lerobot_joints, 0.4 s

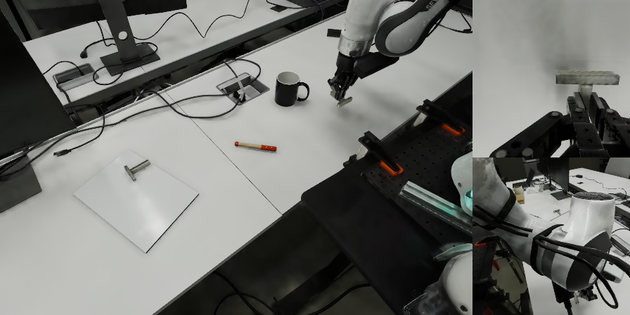R joints -57 60 29 -117 -80 152 39, 469 -160 64, -2 -4 -100, 3 100 -4, 11. Camera 23 504 633, 55 -31 -77, -52 -85 -3
{"j1.pos": -56.9, "j2.pos": 59.9, "j3.pos": 29.1, "j4.pos": -117.5, "j5.pos": -80.2, "j6.pos": 152.0, "j7.pos": 39.3, "grip.pos": 13}

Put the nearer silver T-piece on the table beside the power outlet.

{"j1.pos": -57.5, "j2.pos": 65.3, "j3.pos": 27.9, "j4.pos": -113.8, "j5.pos": -82.4, "j6.pos": 154.6, "j7.pos": 37.3, "grip.pos": 0}
